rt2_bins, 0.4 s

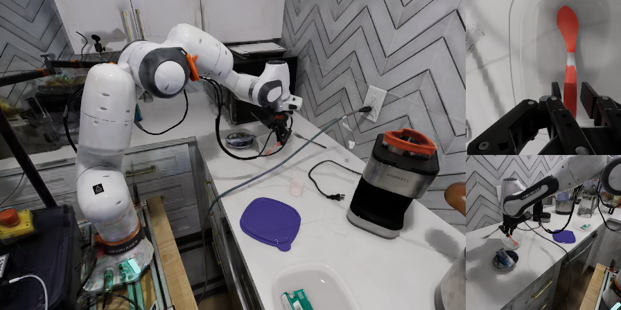R 683 125 60, 17 -1 -99, 5 100 0, 28. Camera 120 -563 592, 35 74 -57, 90 -44 -2

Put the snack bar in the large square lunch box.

0 90 167 160 128 139 116 76
